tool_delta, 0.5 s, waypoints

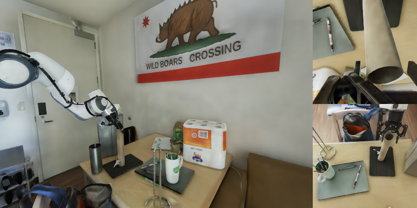R -265 295 909, 39 87 30, -60 -1 80, 75. Camera 568, 0 11 99, 100 2 0

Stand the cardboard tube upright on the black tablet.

R499497445501501499501
